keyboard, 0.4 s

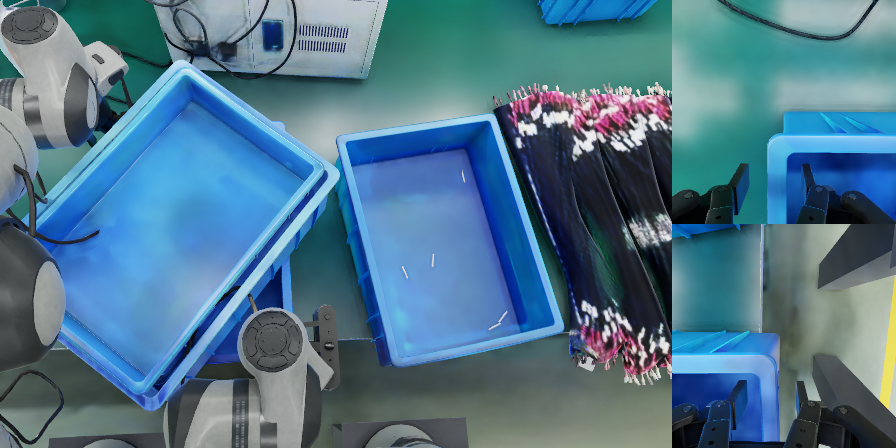R -16 997 57, 0 100 0, 6 0 -100, 45. L -337 996 442, 0 100 0, 100 0 6, 48. Camera 1167, 9 96 28, 100 -9 0

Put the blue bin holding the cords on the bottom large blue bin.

R> f10 L> f10
